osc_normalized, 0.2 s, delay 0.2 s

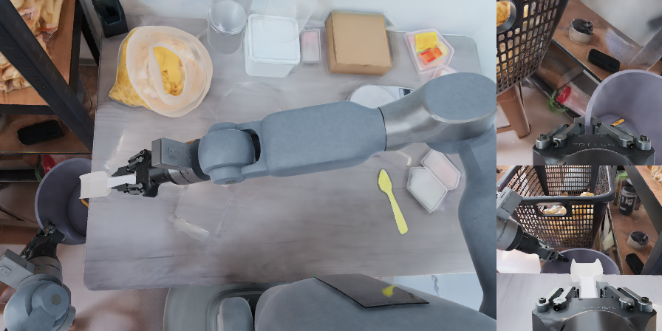R 312 351 77, -2 73 -69, 100 2 0, 24. L 250 537 -96, 59 25 -77, 63 -74 24, 10. Camera 153 204 854, 24 -17 -96, -4 -99 16

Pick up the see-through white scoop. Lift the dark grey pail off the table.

[0.004, -0.006, 0.056, 0.002, -0.001, -0.002, 1.00, 0.000, 0.000, 0.000, 0.000, 0.000, 0.000, 1.00]
